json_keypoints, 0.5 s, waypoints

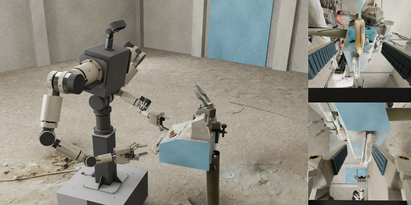R 386 -285 784, 70 72 1, 0 0 -100, 45. L 385 127 765, 86 -50 1, 0 3 100, 76. Camera 983 -1730 1634, -33 88 -34, 94 35 0
{"right": {"points": [302.7, -370.5, 783.2, 386.3, -284.8, 816.3, 386.6, -284.6, 751.6]}, "left": {"points": [281.6, 187.7, 763.3, 385.2, 128.6, 812.8, 385.4, 126.1, 717.3]}}

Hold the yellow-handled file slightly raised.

{"right": {"points": [302.5, -370.6, 764.6, 386.5, -285.0, 796.1, 386.6, -284.8, 733.8]}, "left": {"points": [294.4, 175.3, 764.9, 399.2, 118.4, 814.6, 398.8, 114.6, 719.0]}}
